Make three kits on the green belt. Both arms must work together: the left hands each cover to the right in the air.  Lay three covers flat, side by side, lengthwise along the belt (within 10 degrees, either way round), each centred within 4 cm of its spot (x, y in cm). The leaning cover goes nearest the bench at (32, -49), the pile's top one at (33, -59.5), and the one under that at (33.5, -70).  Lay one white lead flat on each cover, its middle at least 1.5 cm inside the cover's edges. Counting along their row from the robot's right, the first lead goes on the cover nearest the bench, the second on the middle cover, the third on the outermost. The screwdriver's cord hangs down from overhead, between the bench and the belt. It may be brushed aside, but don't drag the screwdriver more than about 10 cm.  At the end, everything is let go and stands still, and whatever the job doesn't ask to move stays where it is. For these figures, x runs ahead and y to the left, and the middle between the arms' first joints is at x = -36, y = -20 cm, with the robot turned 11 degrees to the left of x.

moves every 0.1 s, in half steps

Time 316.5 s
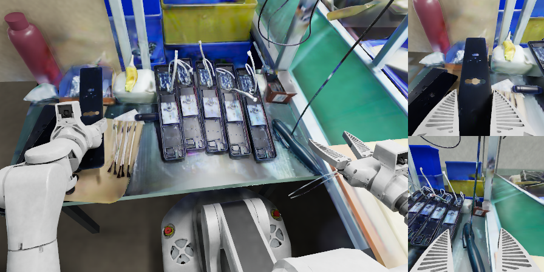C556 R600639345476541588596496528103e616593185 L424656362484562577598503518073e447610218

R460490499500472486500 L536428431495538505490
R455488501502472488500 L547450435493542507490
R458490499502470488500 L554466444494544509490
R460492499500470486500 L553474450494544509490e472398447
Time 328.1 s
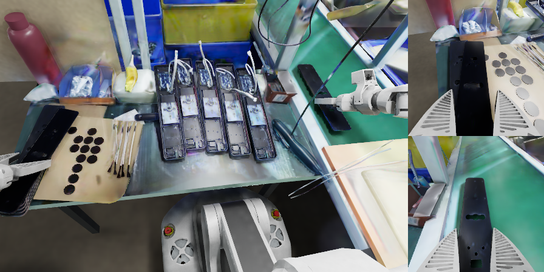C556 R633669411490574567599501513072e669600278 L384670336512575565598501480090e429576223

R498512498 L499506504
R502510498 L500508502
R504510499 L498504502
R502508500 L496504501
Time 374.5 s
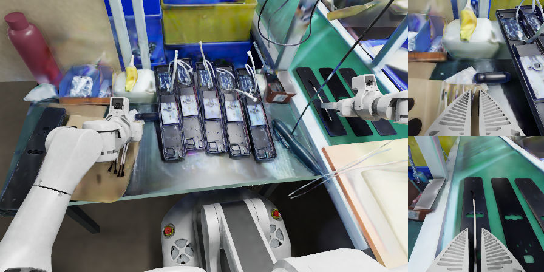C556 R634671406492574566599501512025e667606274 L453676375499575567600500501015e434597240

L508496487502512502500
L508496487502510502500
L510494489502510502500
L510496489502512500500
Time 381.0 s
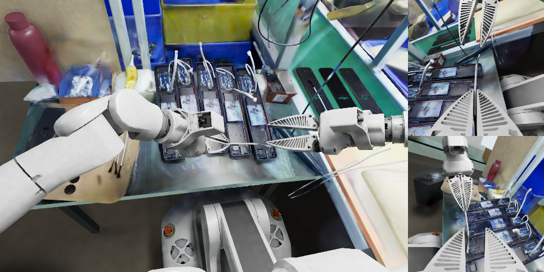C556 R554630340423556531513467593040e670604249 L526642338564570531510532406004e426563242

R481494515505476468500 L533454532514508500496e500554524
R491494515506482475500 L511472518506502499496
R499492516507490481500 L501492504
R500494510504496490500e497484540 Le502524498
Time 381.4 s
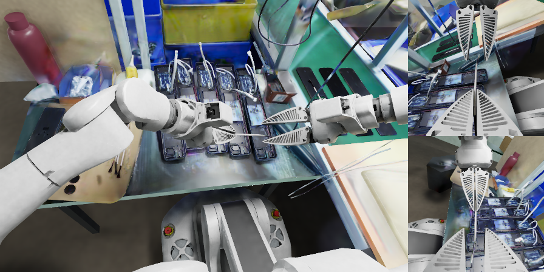C556 R551630341430568522494464593040e675591272 L530636342565568533507537407004e426570245

R501496508e495504515 Le502524498
R499494506
hold
hold
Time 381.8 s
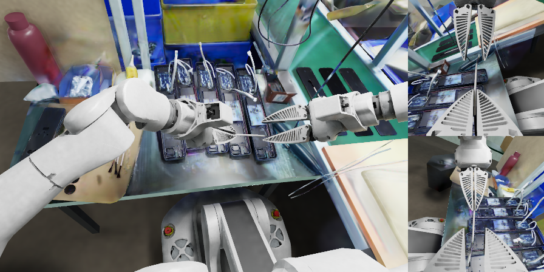C556 R551629342431569522493463593040e674592274 L530636342565569532507537408004e426573244

hold
hold
hold
hold
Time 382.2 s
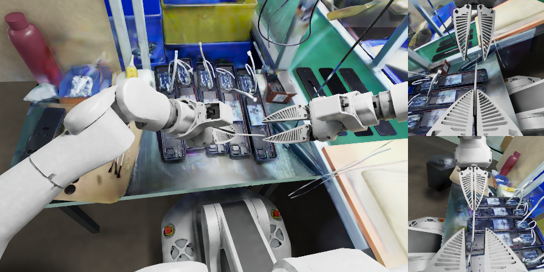C556 R551629342431569523494463593040e674592275 L530636342565569533507538408004e426573244

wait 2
R489516504
R476532508
R473528514
R475522518e478534523
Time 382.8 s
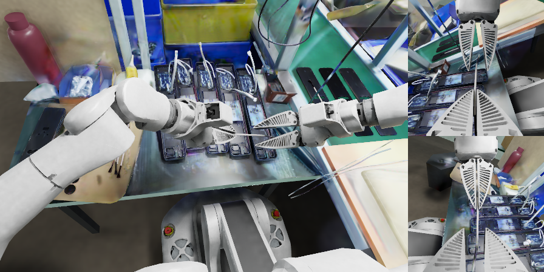C556 R547637342432570521493465593040e674591277 L530636342565569533507538408004e426573244

R483506515504500501460e480540513
R490488513504500503460
R499494506502500500481
R499498504
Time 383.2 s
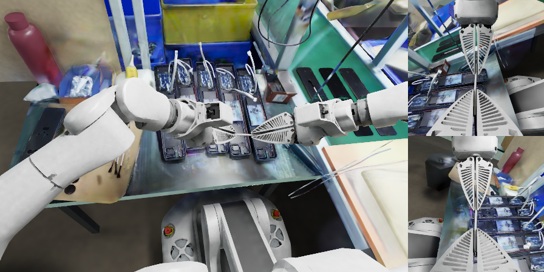C556 R545637343431569522493464593004e671595279 L530636342565569533507538408004e426573244

hold
hold
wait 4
L500500500500500500528
L500500500500500500528
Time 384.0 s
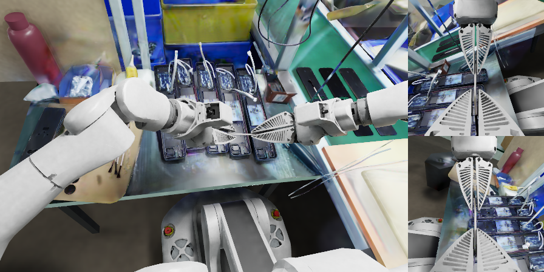C556 R545637344431569522493463593004e671595279 L530636342565569533507538408011e426573244

L500500500500500500519
hold
hold
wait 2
R520488491499506504497 L495484493
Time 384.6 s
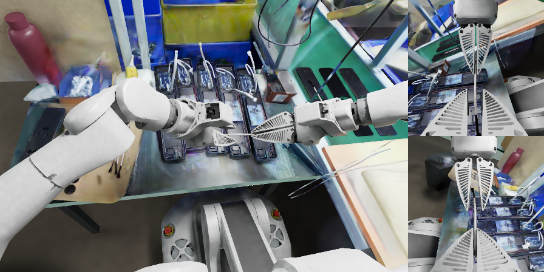C556 R545637344431569522493463593004e671595279 L530636342565569533507538408030e426573244

R539478482499510508497 L488466486
R562488441490516513497 L471472479496494499500e502516462
R580482430487522516497e482562315 L455484480492488497500e506536450
R594482422487528520496e461554283 L444498483489482492500
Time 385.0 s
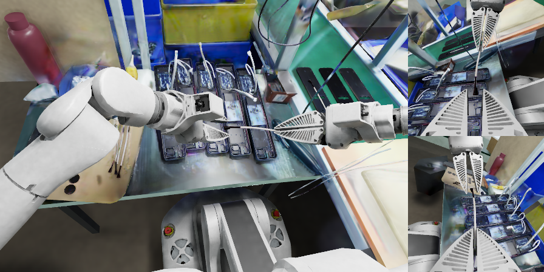C556 R561627339429562533510462592004e670602251 L522627341564568537512538408030e427575236

R599474429488530522496 L433504487489478494500
R602472434491530521497 L427512488487472494500
R605470442495530519497 L425514490487468494500
R607470451497532520497 L433518491487468494500
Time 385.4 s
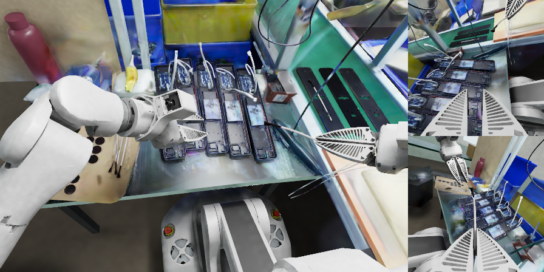C556 R582619328429554546534468589004e654604212 L506627340558569544532531410030e429580224

R612468458497532520497e404438356 L437518492489468494500
R619470469497532520497e427426391 L440516494491466494486e512508451
R624478476497532516497 L442518495491466492486e513506456
R625480492498532514497 L447522489489468492494
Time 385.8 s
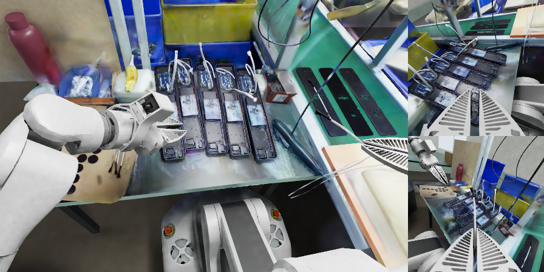C556 R606613323435545561556475579004e639594192 L493630339549569553553525419015e432583215

R625480504498532514496e487456469 L448520494491468494500
R622486522496530513496e519458485 L450518496493468495500
R620494534494530511497 L452516496493468493500
R609502552494528511497 L452518496493468493500
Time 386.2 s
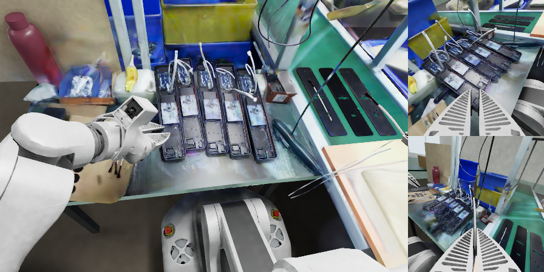C556 R631610329446541573574483565004e642590191 L482633339538571560572519433015e435588211

R602506568494526509497 L452520496493466493500
R590510582492524509497e575502549 L454520498495466493500
R580516592491522507497e579502560 L456520499495468493500
R565526598487518506497 L460526499495468493500e517530497
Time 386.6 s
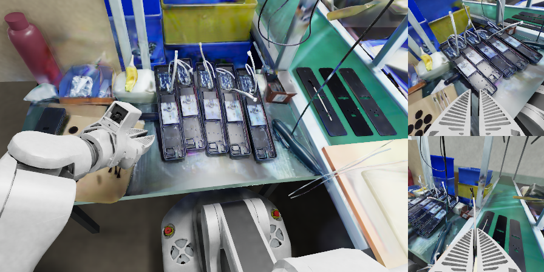C556 R650614346458543580586490551004e655591201 L472638339525572565586514451015e438594209

R552530604487518506497 L459526501495468493500e510514491
R539538608487516504497 L458530499495468493500
R530544610485516504497 L449534500495466493500
R520548613483516503497 L450542498495466493500
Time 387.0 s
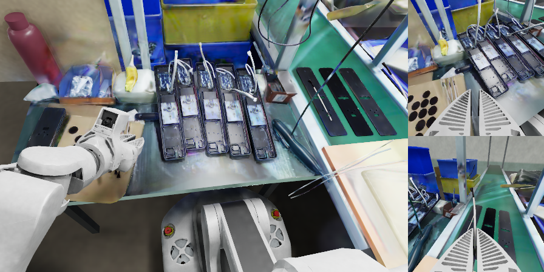C556 R660623368467550580592498539004e668593220 L463644339513573568596508473015e440595207

R512550611484514501497 L449542500495468493500
R503556608484514499497 L455554503495468491500
R499560607484514499497 L452562506497468493500
R493562602482514497497 L460562508499474494500e514514490
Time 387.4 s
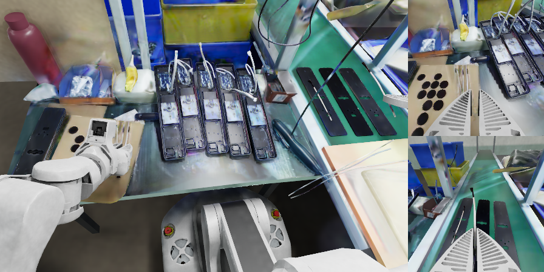C556 R661637386475559576596503529004e674595240 L454654340502574567600504493015e443600207

R494562600483516495496 L466560509501478494500e502494488
R491566594483514493497 L477560504499484494500
R493568590483514491497 L481558505499490496500
R500550575489512492496e490494596 L487546504500494498500e488478496
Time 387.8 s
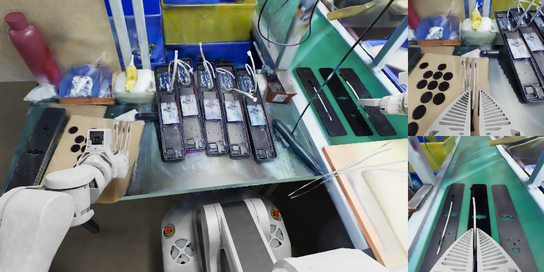C556 R659660403487574566599503516004e676592264 L449667342496574567600501505015e444600205

R505528566497510491497e484512572 L498538500e485470495
R499520542501506496497 L501524496
R500512526 L498510498
R502506514
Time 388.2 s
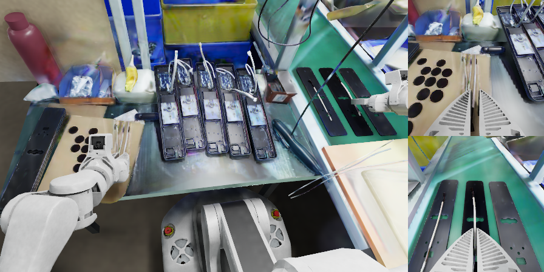C556 R660667409491575566599500513004e673594272 L448670341496574567600500506015e442597204

R499500506e492518501
R499494504e492516499
R494498501
R496498501
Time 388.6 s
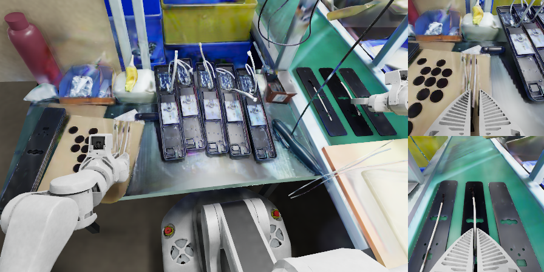C556 R660667409491574566599500513004e672597272 L448670341496574567600500506015e442597205

R498498500
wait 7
L501502504
R500502500 L501502508500502500500
L498500512
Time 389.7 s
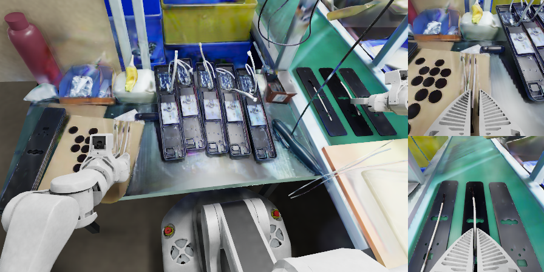C556 R659666409491574566599501513004e672597272 L449671342497574567600500505015e442597205

R502502498e490518498 L498500512500502502500
R502502498500502500497e490520498 L498500514e486484514
R496502501 L496500513500502500500e484482512
L500502510
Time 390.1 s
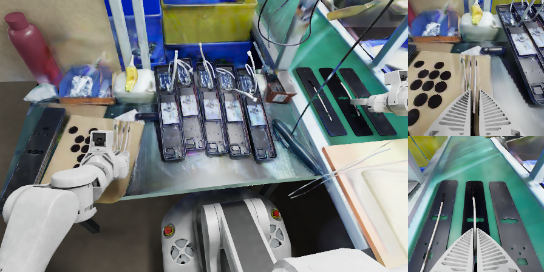C556 R659667409491575566599501512004e671599272 L448672344497575567600501504015e439594208

R502500500500502500497 L505504509500504500500
L502500512
R502502500 L498500514
R500502500500502500497e492516499 L498500514502502500500
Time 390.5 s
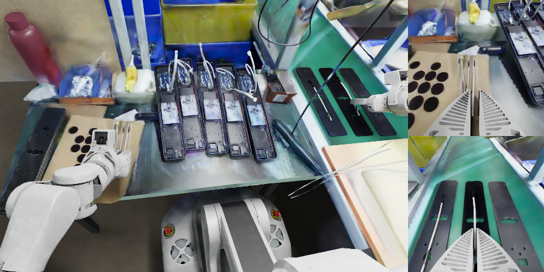C556 R660667409492574566599501512004e671599272 L449673346498575566600501502015e438594210

Re492516499 L498498512
R500504500 L499502506
R504508501 L500504502
R502512500 L500506502
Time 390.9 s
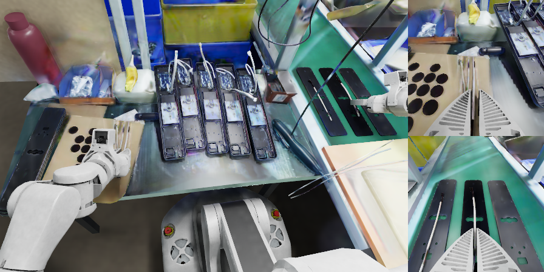C556 R660668409492575566599501511004e670601272 L449673347499574567600501501015e438594210

R500514500 L500508500
R500512502 L500508500
R500512500 L500508500
R498510502 L500506500
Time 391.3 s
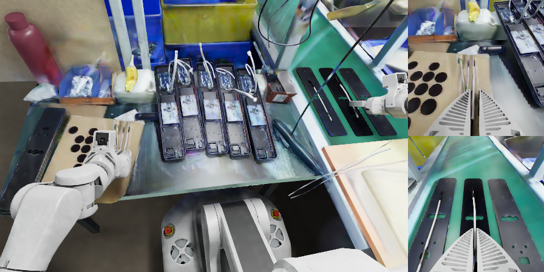C556 R660670409492575566599501511004e670601272 L449675347499574567600501501015e438594210

R498508500 L500504500
L500504500
L500504500
L500504500
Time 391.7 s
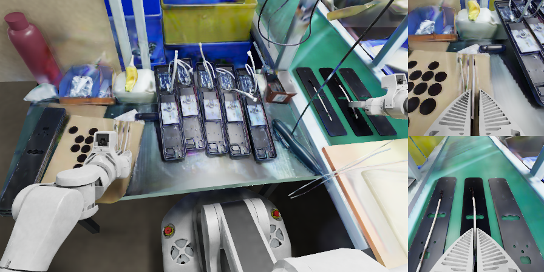C556 R660671409492575566599501511004e670602272 L449676347499574567600501501015e438594211

L500506500
L500506500
L500500500
R500500500
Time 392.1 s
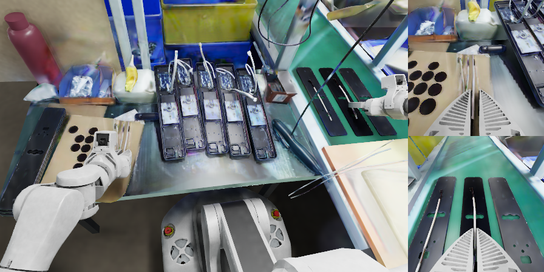C556 R660671409492575566599501511004e669602272 L449676348499574568600501501015e438594211

hold
hold
hold
hold
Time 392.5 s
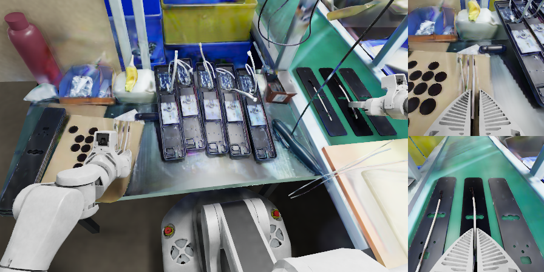C556 R660671409492574566599501511004e669602272 L449676348499574567600501501015e438594211

R500500500500500500523 L500502500500500500485
R500502498500500500523 L500502500500500500485
R500502498500500500516
hold
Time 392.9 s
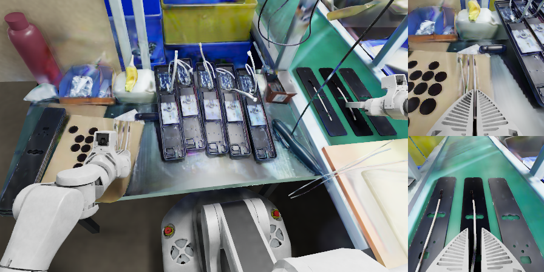C556 R660671409492574566599501511025e669602272 L448676348498574567600501501003e438594211

hold
hold
R500476500 L500482500
R500454500 L502464500
R493436481502496498500 L506440499502504500497
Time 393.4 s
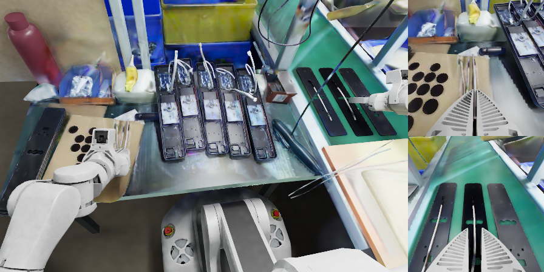C556 R660662410492573568599501511025e670600271 L449671347499574567600501501003e437593210

R488426462507490495500 L511430498502510500497
R482426434509486495500 L526430490502520502497
R481424418511484496500 L536428488501526504497
R477432407511482496500 L547438485501532506497
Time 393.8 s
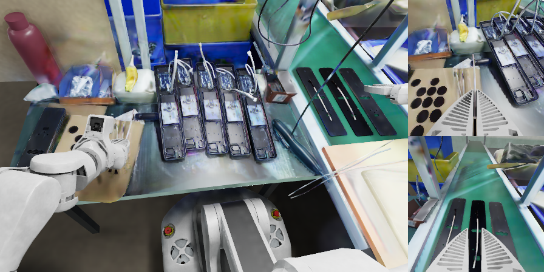C556 R657639401487564576598495520025e673598258 L454656346508573568599502486003e435586209

R474436402511480496500 L551444484503534507497e481432491
R468438399511480498516 L549456486503536509497e485434491
R462440396512480498516 L553468486503536509497
R452446397516478501509 L552468490505536509497
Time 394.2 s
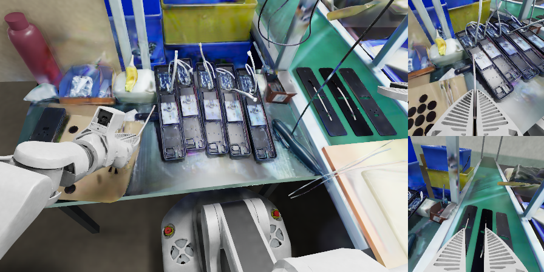C556 R650622382477555580593490534039e671598237 L464647344521572566592508462003e432575207

R444450396516478501500 L554470491505536509497
R436460396516478503500 L556476493505536507497
R426468399518476503500 L558478493507536507497
R416480405517478505500 L556478495507536507497
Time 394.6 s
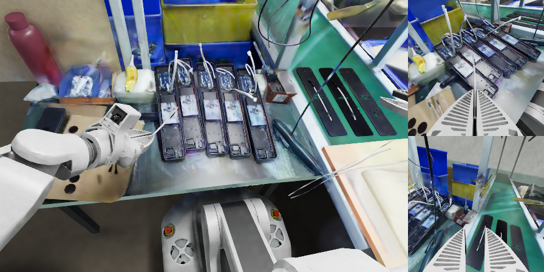C556 R635613362461544581586485549040e661598213 L475642342534571562579514440003e431569209

R409490410517478505500 L558480495507536507497
R398504420515476505500 L557482497507534507497
R394510430513476504500 L559484498509534508497
R388516441512476504500 L561486498509536508497
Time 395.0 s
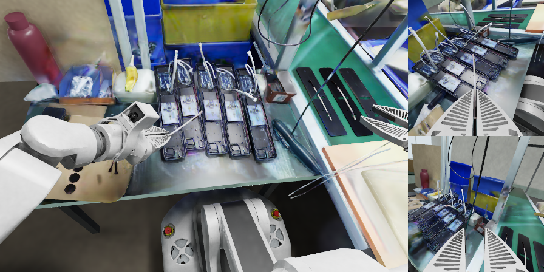C556 R613614346446534577576481562040e645597197 L487639341545570555561521424003e429565213

R387522449512476504500 L565488497509536508497
R381526460508474501500 L567488499509536508497
R379530470506472499500 L569488501509536508497
R375532481505468495500 L572490504511536508497e494490552
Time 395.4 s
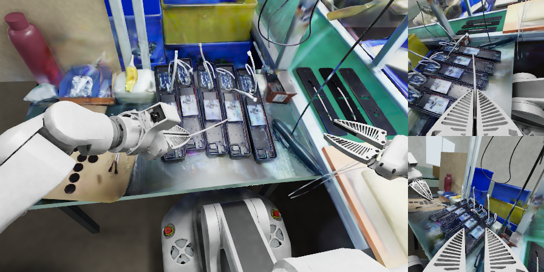C556 R588621338432531566562477575040e642598197 L501639340555570546539526412003e428560222

R377532494504466490500 L577490502511538506497e495490558
R386530505501464484500 L579478513515536507497
R393528513500464478500 L583482514515534507497
R410520518501464472500 L587488510511530506497
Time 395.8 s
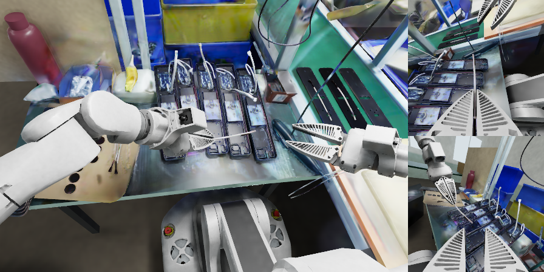C556 R565627338422540548539471587040e656605217 L517640339563570535517532407003e427557235

R428512519501466470500e576528679 L584480518512524504497
R442506517501468468500e563506685 L575460535515518505497e490556561
R454500519502468466500 L572454540515514505497e493584558
R467498517504472466500 L559452538516512503497e497580544
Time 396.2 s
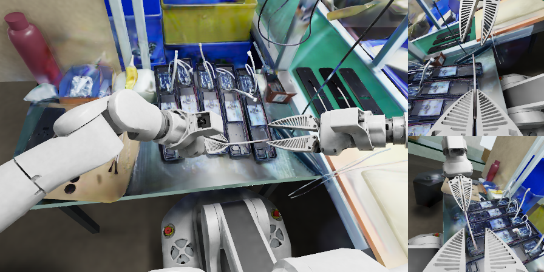C556 R554630339423555531514468594040e668606248 L525642338564571531510532406003e426563242

R481496519508476467500 L541450535514508500497e501560529
R490494514506482475500 L517466521509502497497
R497492518505488481500 L505488507
R500494512504494488500 L502498500e502526498
